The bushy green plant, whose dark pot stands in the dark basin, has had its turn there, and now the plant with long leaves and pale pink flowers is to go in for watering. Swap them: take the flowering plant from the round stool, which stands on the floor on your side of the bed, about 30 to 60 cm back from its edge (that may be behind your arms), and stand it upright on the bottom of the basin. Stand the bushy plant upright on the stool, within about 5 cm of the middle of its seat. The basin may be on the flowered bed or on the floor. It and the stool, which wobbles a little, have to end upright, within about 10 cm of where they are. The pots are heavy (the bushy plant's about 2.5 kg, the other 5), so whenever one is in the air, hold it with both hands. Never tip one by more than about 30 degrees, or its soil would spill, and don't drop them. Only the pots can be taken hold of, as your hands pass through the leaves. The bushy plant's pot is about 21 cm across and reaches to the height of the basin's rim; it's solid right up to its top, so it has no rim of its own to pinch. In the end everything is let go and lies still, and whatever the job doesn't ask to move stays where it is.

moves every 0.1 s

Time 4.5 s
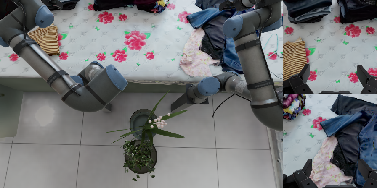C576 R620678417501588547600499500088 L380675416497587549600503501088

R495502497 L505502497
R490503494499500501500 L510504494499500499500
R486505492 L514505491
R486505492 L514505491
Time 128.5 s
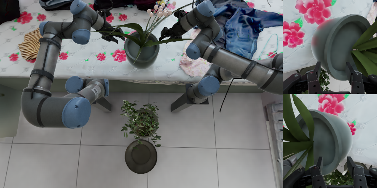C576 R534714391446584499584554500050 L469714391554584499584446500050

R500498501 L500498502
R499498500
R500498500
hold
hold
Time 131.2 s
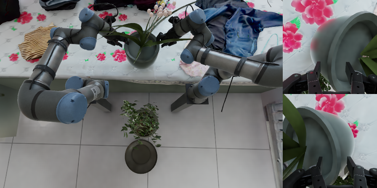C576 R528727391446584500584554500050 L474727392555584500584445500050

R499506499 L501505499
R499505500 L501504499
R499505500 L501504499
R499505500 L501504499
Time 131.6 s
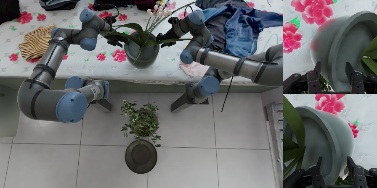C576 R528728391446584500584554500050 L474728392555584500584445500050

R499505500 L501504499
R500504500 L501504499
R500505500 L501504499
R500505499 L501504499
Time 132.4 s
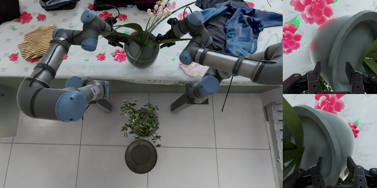C576 R527730391446584500584554500050 L475730392555584500584445500050

R500505500 L501504499
R500504500500500500474 L501503499500500500474
R500503500500500500474 L500503499500500500474
R500502499500500500475 L500502499500500500475
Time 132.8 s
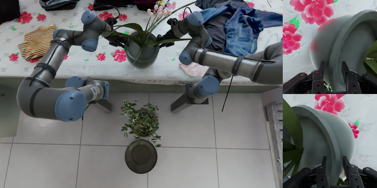C576 R527731391445584500584555500029 L475731392555584500584445500030

R501502499500500499490 L500501499500500500489
hold
hold
hold
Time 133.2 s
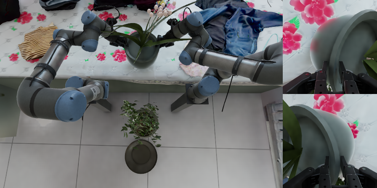C576 R527731391446584500584554500024 L475731392555584500584445500025

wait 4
R500500500500500500493 L500500500500500500493
R500500500500500500493 L500500500500500500493
R500500500500500500493 L500500500500500500493
hold
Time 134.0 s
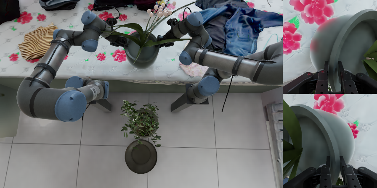C576 R527731391446584500584554500020 L476731391555584500584445500020

hold
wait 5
R500500500500500500480 L500500500500500500481
L500500500500500500481
L500500500500500500481
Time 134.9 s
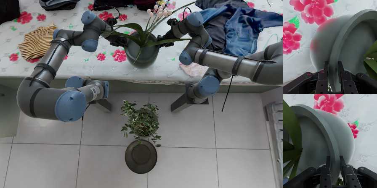C576 R527731391446584500584554500020 L476731391555584500584445500020

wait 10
R499499500
L501500500
R499498500 L501499500
R498497500 L502498500
R497495501 L502497501
R496494501 L502496501
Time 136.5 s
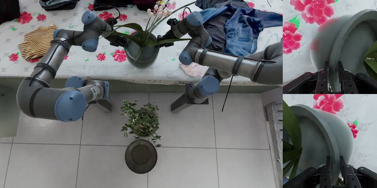C576 R527731391447585500585553500020 L476731391554584500584446500020

R496493501 L503496502
R495492502 L503495502
R496492502 L503494502
R495491501 L503494502
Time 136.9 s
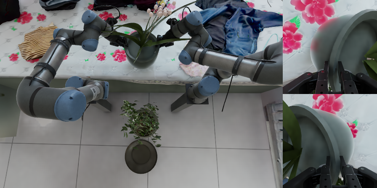C576 R527731391448585499585552499020 L475731391554584499584446501020

R496491501 L503493501
R496490501 L504493502
R496489502 L504491502
R496487502 L504490502
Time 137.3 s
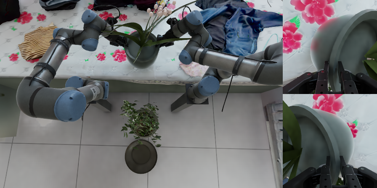C576 R527730391448585499585552499020 L476730392554584499584446501020

R495484501 L503487502
R495483501 L503485501
R495483501 L503485501
R496484501 L503487501
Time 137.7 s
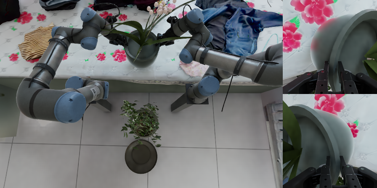C576 R527727391448585499585552499020 L475727392554584499584446501020

R496484501 L504486501
R496483501 L504485502
R496485501 L504486502
R496487501 L504489501
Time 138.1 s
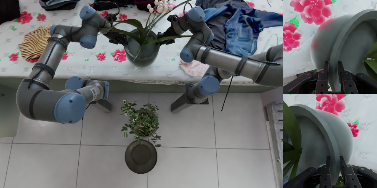C576 R527724391448585499585552499020 L475724392554584499584446501020

R496490501 L504492501
R496491501 L503493501
R496492501 L504494501
R496492501 L504494501
R496492501 L504495502
R496492501 L504494502
R496492501 L504495502
R496492501 L503494502
R496492501 L503495501
R496492501 L503495501
R496493501 L504495501
R496493501 L504495501
R496493501 L504495501
R496491501 L503494502
R496490501 L503493502
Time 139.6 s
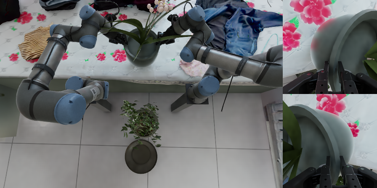C576 R527723391448585499585552499020 L475723392554584499584446501020

R496487501 L503490501
R496486500 L503489501
R496484499 L503487499
R496484498 L503486499
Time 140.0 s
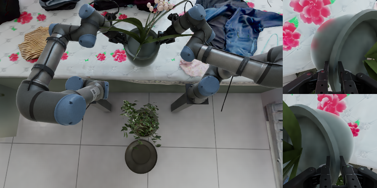C576 R527721391448585499585552499020 L475721391554584499584446501020

R496483496 L503485496
R496483494 L503485494
R496486489 L503488489
R496488486 L503490487
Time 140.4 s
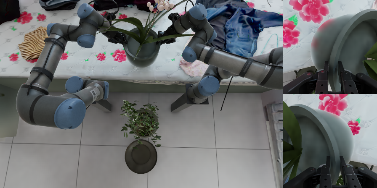C576 R527718388448585499585552499020 L475718388554584500584446501020

R496490484 L503492484
R496491483 L503493483
R496491484 L503493484
R496492484 L503493484
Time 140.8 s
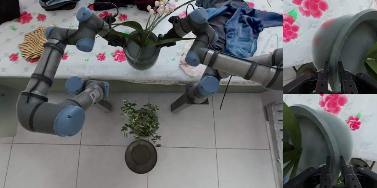C576 R527716382447585500585553499020 L475717382554584500584446501020

R496491484 L503493484
R496492487 L503494487
R497493487 L503495487
R496494486 L503496486
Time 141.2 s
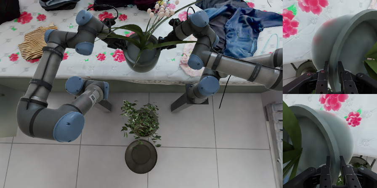C576 R527716377447585500585553500020 L475716377554584500584446501020

R496495483 L502496483
R496495484 L502496484
R497495484 L503496484
R497495483 L503496483
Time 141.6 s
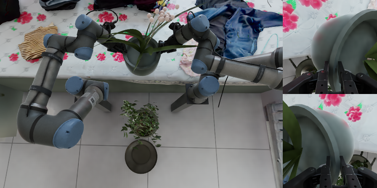C576 R527716371447585500585553500020 L475716371554584500584446501020

R497495483 L503496483
R496495487 L502496487
R497495487 L503496487
R497495486 L503496486
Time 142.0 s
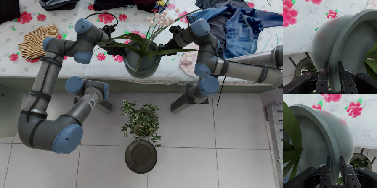C576 R527716366447585500585553500020 L475716366554584500584446501020

R497495483 L503496483
R496495484 L502496484
R496495484 L502496484
R497495483 L502496484
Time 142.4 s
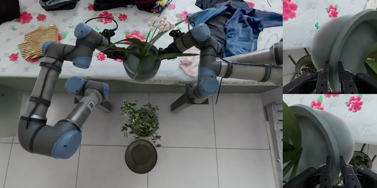C576 R527716360447585500585553500020 L475716360554584500584446501020

R497495483 L503496483
R497495487 L503496487
R497496487 L503497487
R497495486 L502496486
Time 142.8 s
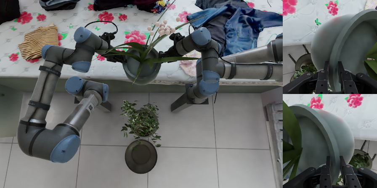C576 R527716355447585500585553500020 L475716355554584500584446501020

R497495483 L502496483
R496495484 L502496484
R497496484 L503497484
R497496483 L502497483
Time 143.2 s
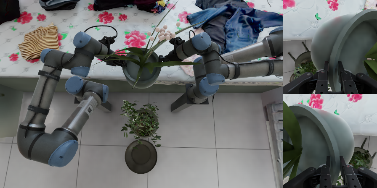C576 R527716349447585500585553500020 L475717349554584500584446501020

R497495483 L503496483
R497495487 L502496487
R497495487 L503496487
R497495486 L502496486
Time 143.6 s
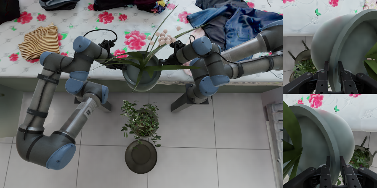C576 R527716344447585500585553500020 L475717344554584500584446501020

R497495483 L502496483
R497495484 L502496484
R497495484 L502496484
R497495484 L502496483
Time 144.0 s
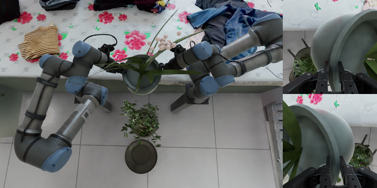C576 R527716338447585500585553500020 L475717338554584500584446501020

R497495484 L502496484
R497495487 L503496487
R497495487 L503496487
R497495486 L502495486
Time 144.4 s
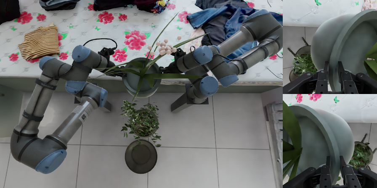C576 R527717332448585500585552501020 L475717333553584500584447501020

R497494483 L502495484
R496494484 L502495484
R497494484 L502496484
R497494483 L502495484
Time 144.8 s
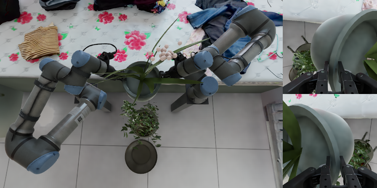C576 R527717326447585500585553501020 L475717327554584500584446501020

R497494483 L503495484
R497494487 L502495487
R497494487 L502496487
R496494487 L502495487
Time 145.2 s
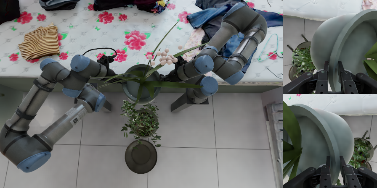C576 R527717321447585500585553501020 L475717322554584500584446501020

R496495483 L502496483
R496494484 L502495484
R497495483 L503495484
R497495483 L503495484
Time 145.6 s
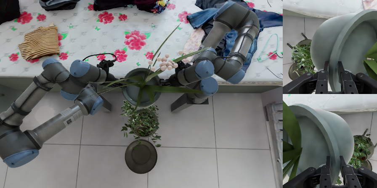C576 R527717315447585500585553501020 L475717316554584500584446501020

R496495483 L503496484
R496495487 L502495487
R496495487 L502495487
R496495486 L503495486
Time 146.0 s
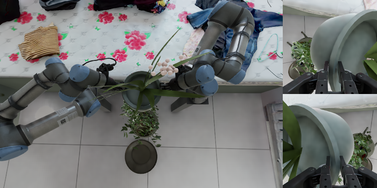C576 R527717310447585500585553501020 L475717311554584500584446501020

R496495483 L503496483
R496495483 L503496483
R496494483 L502495483
R496495483 L503495483
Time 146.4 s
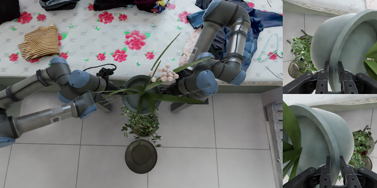C576 R527718304447585500585553501020 L475717305553585500585447500020

R496495483 L502495484
R496495486 L503495487
R496495486 L503495486
R496496486 L503496486
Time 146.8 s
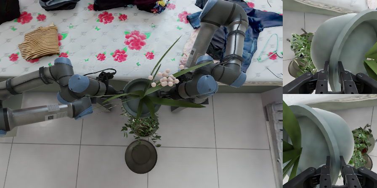C576 R527718299447585500585553501020 L475718300553585500585447500020

R496496483 L503496483
R495496483 L503496483
R496496482 L503495483
R495496483 L503495483
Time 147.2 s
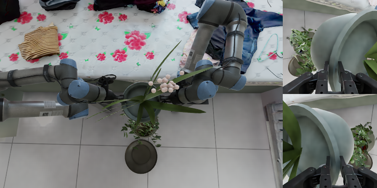C576 R527719293447585500585553501020 L475718294553585500585447500020

R495495483 L503494483
R496495485 L503494486
R496496485 L504494486
R496497484 L504495486
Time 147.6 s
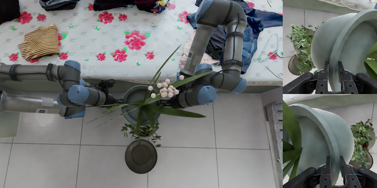C576 R527719288447585500585553501020 L475719289553585500585447500020

R496498482 L504496483
R496497482 L504495483
R496497483 L504495483
R495497483 L503495483
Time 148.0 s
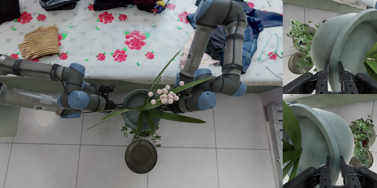C576 R527720282447585500585553501020 L475720283553585500585447500020

R495497482 L503495483
R496497485 L504494486
R496497485 L504495486
R496498485 L504495486
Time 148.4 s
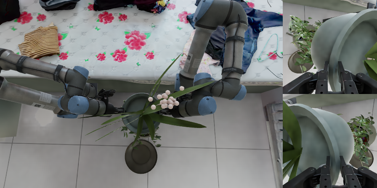C576 R527721277447585501585553501020 L475721278553585500585447500020

R496499482 L504496483
R496499483 L504496483
R496499483 L504497483
R496499483 L504496483
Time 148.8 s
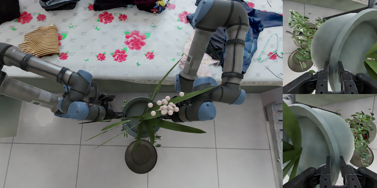C576 R527723271447585500585553501020 L475723272553585500585447500020

R496499482 L504496483
R496498485 L504495486
R496499485 L504497486
R496500485 L504497486
